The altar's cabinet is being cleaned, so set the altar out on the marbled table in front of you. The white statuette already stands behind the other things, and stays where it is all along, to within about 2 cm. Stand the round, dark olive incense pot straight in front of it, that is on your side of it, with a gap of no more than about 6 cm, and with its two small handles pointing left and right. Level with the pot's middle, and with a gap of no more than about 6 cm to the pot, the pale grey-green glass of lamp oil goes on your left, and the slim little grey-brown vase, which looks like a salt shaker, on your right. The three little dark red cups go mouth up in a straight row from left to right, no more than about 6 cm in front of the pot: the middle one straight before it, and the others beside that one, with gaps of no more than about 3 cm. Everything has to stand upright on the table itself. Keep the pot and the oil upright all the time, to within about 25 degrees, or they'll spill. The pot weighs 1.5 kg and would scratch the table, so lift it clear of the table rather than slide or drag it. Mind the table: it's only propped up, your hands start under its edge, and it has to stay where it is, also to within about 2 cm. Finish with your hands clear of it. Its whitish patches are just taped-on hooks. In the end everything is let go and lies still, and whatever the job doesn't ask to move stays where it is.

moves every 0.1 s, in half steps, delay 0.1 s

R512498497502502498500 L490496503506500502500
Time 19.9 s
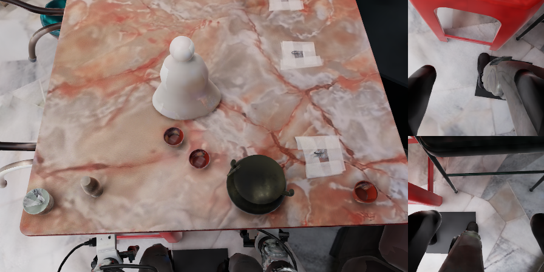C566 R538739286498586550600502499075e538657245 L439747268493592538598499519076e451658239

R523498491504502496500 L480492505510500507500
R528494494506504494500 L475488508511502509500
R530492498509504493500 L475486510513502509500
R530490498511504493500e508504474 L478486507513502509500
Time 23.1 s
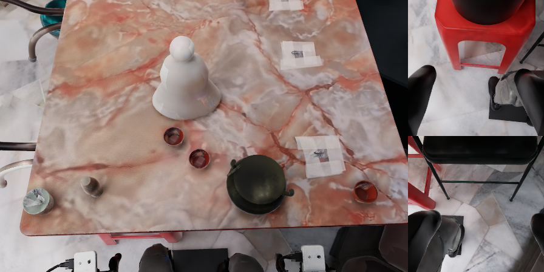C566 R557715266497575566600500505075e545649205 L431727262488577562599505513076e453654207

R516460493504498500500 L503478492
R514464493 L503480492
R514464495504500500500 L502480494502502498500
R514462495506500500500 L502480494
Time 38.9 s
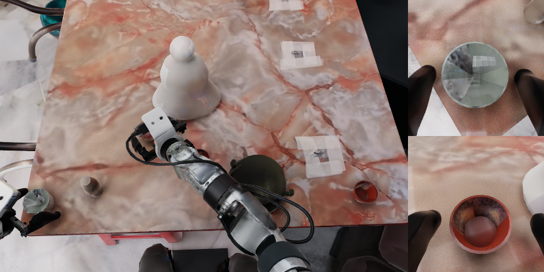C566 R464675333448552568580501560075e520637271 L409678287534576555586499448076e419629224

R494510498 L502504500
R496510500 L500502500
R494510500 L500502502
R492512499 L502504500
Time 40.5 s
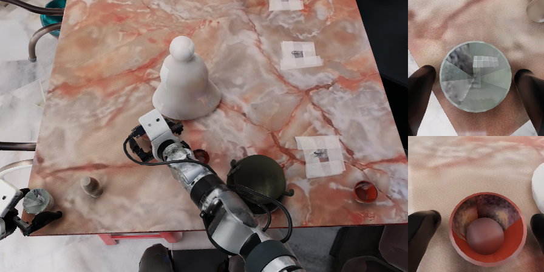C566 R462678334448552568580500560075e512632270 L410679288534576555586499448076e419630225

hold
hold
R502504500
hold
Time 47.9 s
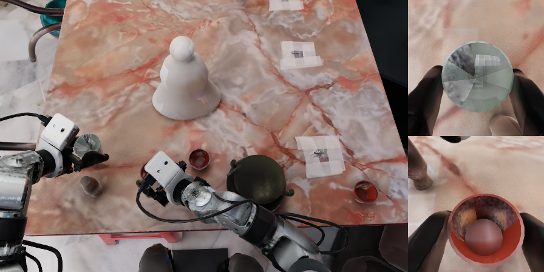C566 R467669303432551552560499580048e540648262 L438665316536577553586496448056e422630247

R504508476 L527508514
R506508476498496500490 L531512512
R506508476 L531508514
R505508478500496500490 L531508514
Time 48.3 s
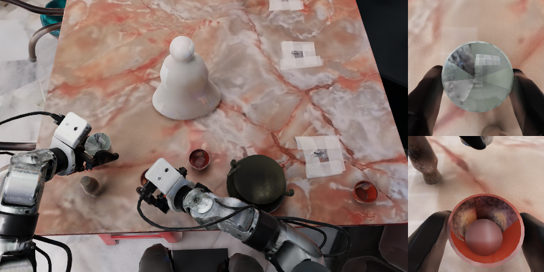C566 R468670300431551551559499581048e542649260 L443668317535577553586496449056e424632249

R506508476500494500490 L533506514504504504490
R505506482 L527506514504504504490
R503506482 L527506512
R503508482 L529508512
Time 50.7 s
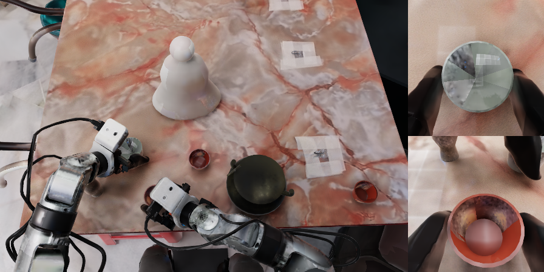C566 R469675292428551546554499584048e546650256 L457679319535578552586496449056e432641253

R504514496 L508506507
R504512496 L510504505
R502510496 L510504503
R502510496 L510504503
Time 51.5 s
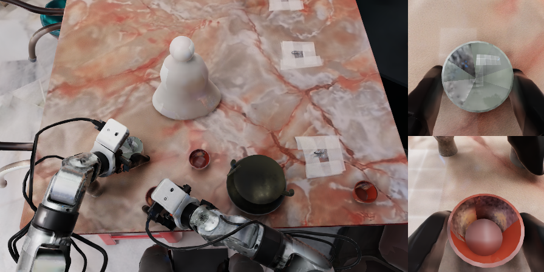C566 R470677292428552547554499584048e546651255 L457679320534577554586498448056e432641253

L506502498
L504502498
hold
hold
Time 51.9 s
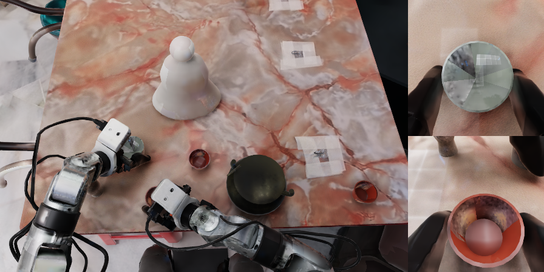C566 R470677292428552547554499584048e546651255 L457679320534577554585499448056e433641253

hold
R502502498498500500528 L502502498498498500520
R502502498498500500528 L500502498500498500520
R500500500500500500520 L500498502502498500514
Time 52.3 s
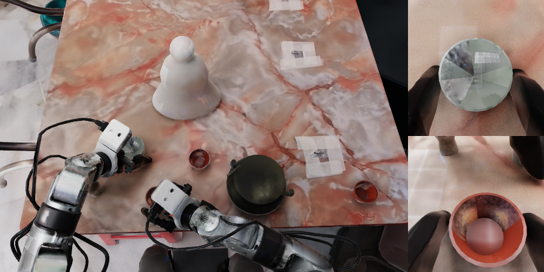C566 R470678292428552546554500584072e546651255 L458681319534579551585497448072e433642253

L497490508
L495490508
L498492506
L498494504
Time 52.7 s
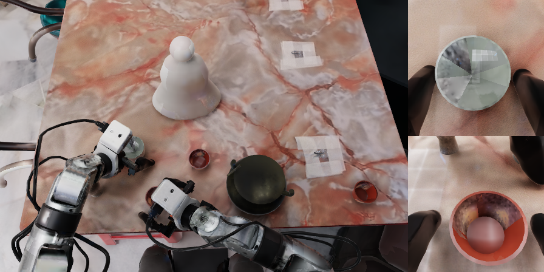C566 R470678292428552546554500584075e546651255 L458680319534578553586498448073e433642253

L500496504
hold
R506488498 L498490498
R512478495 L497484492
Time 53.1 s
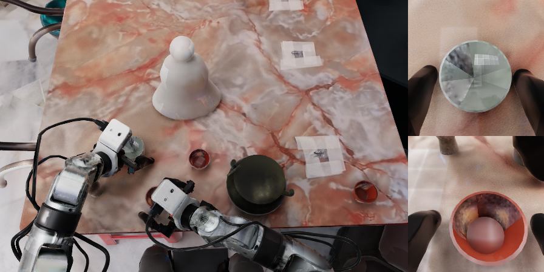C566 R470677292428552546554499584075e546651255 L458680320534578553586499448073e433641253

R515472491 L495478490
R511482493 L499486492
R512484493 L499486490
R516482493 L497482490
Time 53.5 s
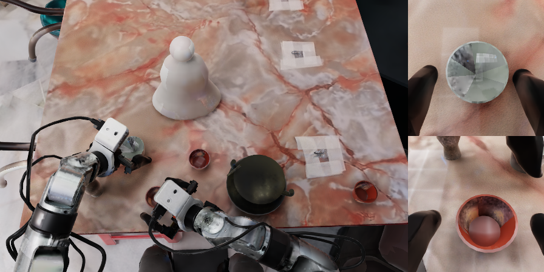C566 R472673290428552546553499585075e548650255 L456676319533577554586499449073e432640253

R521476491498500502500 L495478488
R521474489 L497480488
R521474491500500502500 L497478490
R514484493 L499486492
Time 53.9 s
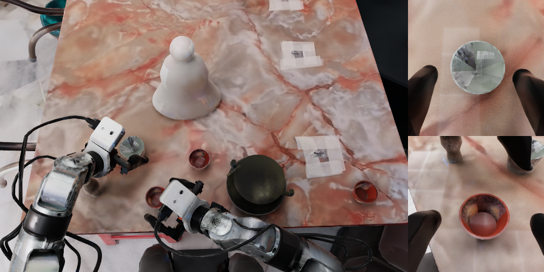C566 R475669289427551546553500585075e551649254 L455672318532578554586500449073e430639252

R518488495500500502500 L500490494498504498500
R524488496500500504500 L504492494
R530486496 L506492496500506498500
R526480496502500506500 L508494495500506498500
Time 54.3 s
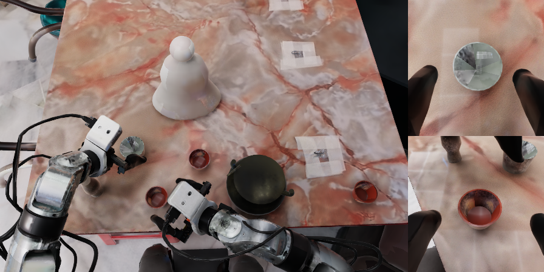C566 R479667288427550546553499585075e555648253 L455670317534577554585499447073e429638252

R526480496502500506500 L508492495500508498500
R528480496502500506500 L508492495500508498500
R524482498502500506500 L506494494500506498500
R524484498502500506500 L510498497500506498500
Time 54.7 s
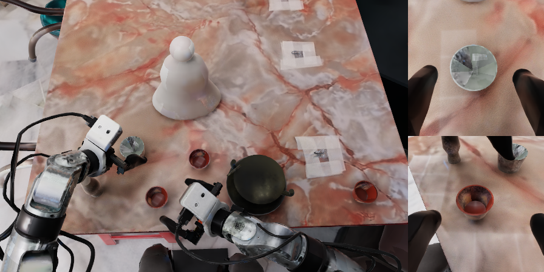C566 R484664287425547547553500585075e560646250 L456668317536576553583500445073e429637252

R526486498502502506500 L512498497498508498500
R530486498 L512500497498508500500
R530484498502502504500 L510502497498508500500
R530484498502500504500 L510504495498508500500
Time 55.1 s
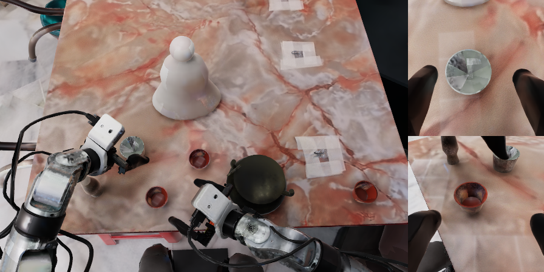C566 R489662287425545547553500585075e565643246 L458668317539576552581500441073e428637253

R532486498502500506500 L510502497500508498500
R532486498 L510500497500506498500
R530486500 L510500499500506500500
R530486500502502504500 L512504497498508500500
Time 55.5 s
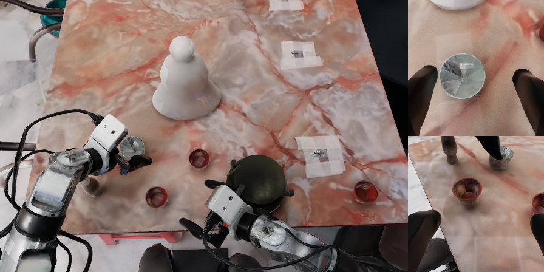C566 R494659286423543547553501585075e570639242 L460667316541575551578499438073e428636253

R530488500 L516502495498510500500
R534490500502504504500e525466480 L516502497498510500500
R534488500e525462482 L514502497500508500500
R534490500 L514504497500508500500
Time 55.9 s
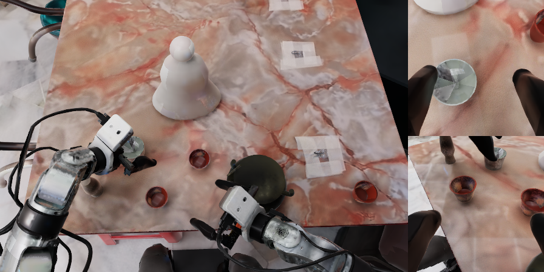C566 R500658285423542548554501584075e574634238 L463667316545575548574499433073e429636254

R532490502 L516504497500508500500
R534490502502504502500 L518504497498510500500
R536492502 L516502499500510500500
R536492506 L516504497498510500500
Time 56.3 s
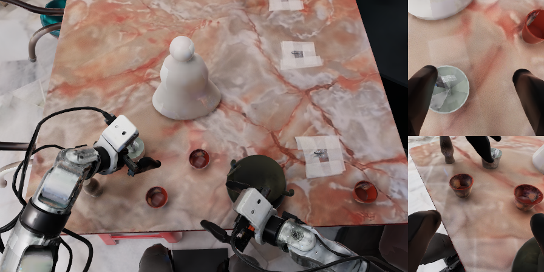C566 R505656284423541549554502584075e577629234 L466667316548575546570499429073e429635255

R537492510502504500500 L518504497498510500500
R539492511502506500500 L520502497498510500500
R539492511502506500500 L520504497500508500500
R537490510502506498500 L520504497500508500500
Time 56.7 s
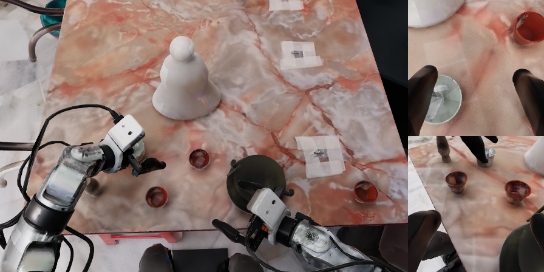C566 R511655285423540550555502583075e578624231 L470667315551575543566499425073e430635256

R539490511502506498500 L522502497500510500500
R539490511502506498500 L522502497498510502500
R537492510502506498500 L520504497498510502500
R537492510502506498500 L518506495498508502500
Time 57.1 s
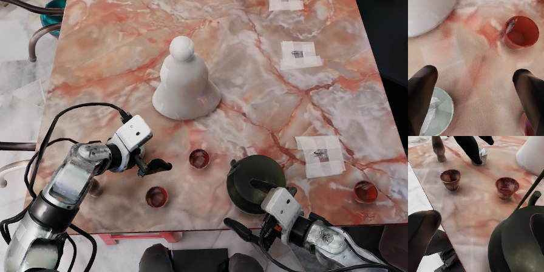C566 R516653285425540552557501582075e579619228 L474666315553575540561499421073e431635257

R539494511502506498500 L520506495498508500500
R541492513502506498500 L522502495498508500500
R541492513502506496500e502470494 L522502497498510500500
R541492513502506496500e500470494 L522504497498508502500
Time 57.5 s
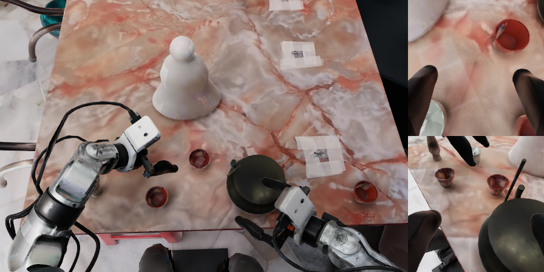C566 R522652286426540554559501581075e580615226 L477666314555575537557499418073e432635259

R541492513502508496500 L522504497498508502500
R543492513502508498500 L522504495498508502500
R535494510502506498500 L514504497498506502500
R535496510502506498500 L516506497498506502500
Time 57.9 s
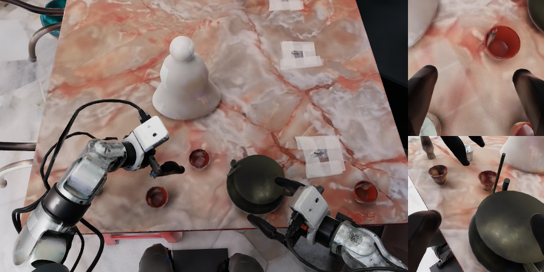C566 R527651287428540556561500579075e580612225 L481666314557575534552499415073e434634261

R538500508500506496500 L518506497498508502500
R542502507500508496500 L522506495498508502500
R542502507500508496500 L522504495498508502500
R540502507500508498500 L522504495498506502500
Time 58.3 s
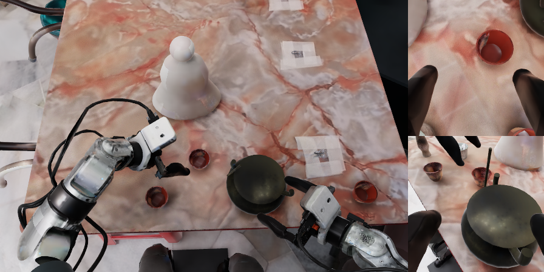C566 R532651287429541558563500578075e579611223 L485667313558575531548499412073e435634262

R538502506498508498500 L518506497498506502500
R532502506498506498500 L512506499
R530504506498506498500 L510506499498504502500
R530506504500506498500 L514506499
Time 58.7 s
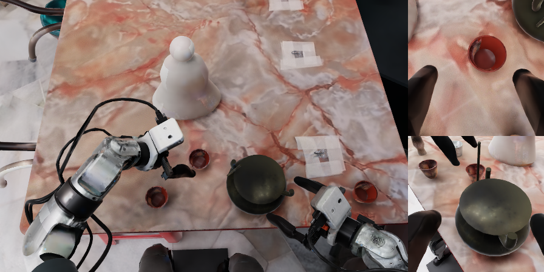C566 R536651287430541559564500577075e579611221 L488667313558576528545499411073e437634264

R530506504498508498500 L514506499500504500500
R528506504498508496500 L512506501
R526506504498506496500 L510504501500502502500
R526506504498506496500 L510506499
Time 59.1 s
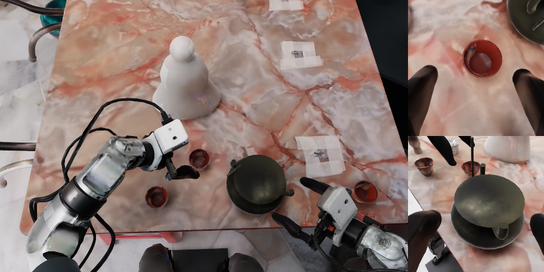C566 R539652287432541560566500575075e579611221 L490668312559576527543498410073e438635264

R526506504498506496500 L508506501498502502500
R524506504498506498500 L506506500
R522506501 L506506500
R522506501 L508504501500502502500
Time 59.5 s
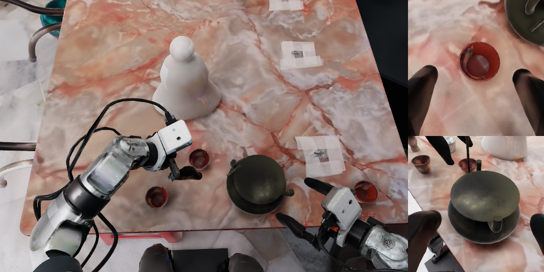C566 R541653287433542561567500574075e579611220 L492669312559576526542498409073e439635265

R520508503498506498500 L506504500
R520510503496506496500 L506506500
R518510503496506496500 L506506500500502500500
R520512503496506496500 L506508502
